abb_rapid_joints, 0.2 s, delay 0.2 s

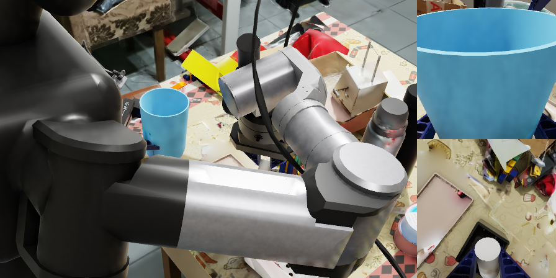R joints -74 -54 66 -114 -65 72 -47, 392 -77 129, 30 23 -93, 59 -81 -1, 24. L joints 11 60 -37 -107 17 -27 70, 302 150 84, 68 -72 -17, -71 -70 10, 87. Camera -103 -550 875, 42 56 -71, 80 -60 0
T_ROB_R: MoveAbsJ [-73.7,-54.1,66.4,-114.0,-65.2,72.1,-47.5], vmax, fine, tool0;
T_ROB_R: g_MoveTo 23.7;
T_ROB_L: MoveAbsJ [11.2,60.1,-36.8,-106.5,16.7,-26.5,69.8], vmax, fine, tool0;
T_ROB_L: g_MoveTo 87.0;

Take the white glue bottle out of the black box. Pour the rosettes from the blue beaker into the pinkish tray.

T_ROB_R: MoveAbsJ [-80.5,-48.6,66.5,-90.8,-79.4,80.3,-64.6], vmax, fine, tool0;
T_ROB_R: g_MoveTo 17.1;
T_ROB_L: MoveAbsJ [10.6,63.2,-40.0,-116.8,20.3,-18.1,63.6], vmax, fine, tool0;
T_ROB_L: g_MoveTo 74.5;
